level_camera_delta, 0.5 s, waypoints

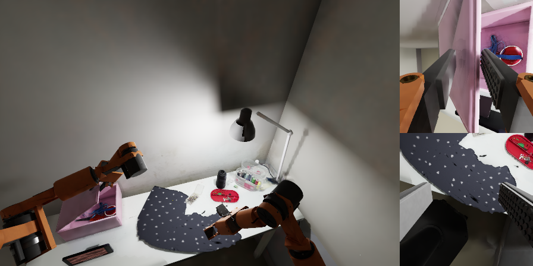R 67 671 306, -25 90 35, 83 1 56, 71. L -415 678 454, -60 79 9, 78 57 25, 27. Base. Camera 890, 1 64 77, 100 -1 0

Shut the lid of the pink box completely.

R500500500500500500501 L536582510500501502501 B500500500
